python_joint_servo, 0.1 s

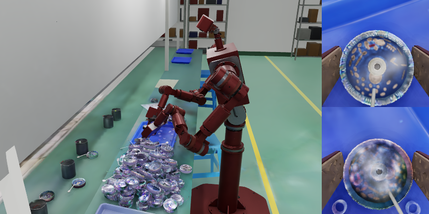R joints 143 -98 -112 -75 23 81 -32, 431 -20 22, 33 44 -83, 85 -53 5, 60. L joints 36 87 -18 -90 -7 76 -52, 452 99 18, 55 -22 -80, -39 -92 -2, 61. Camera 122 1766 844, 13 -93 -34, -99 -14 0
right.servo_j([2.491, -1.710, -1.961, -1.315, 0.394, 1.416, -0.567])
right.gripper.move(0.060)
left.servo_j([0.635, 1.515, -0.313, -1.574, -0.121, 1.323, -0.908])
left.gripper.move(0.061)

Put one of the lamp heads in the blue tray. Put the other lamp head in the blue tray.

right.gripper.move(0.053)
left.gripper.move(0.054)
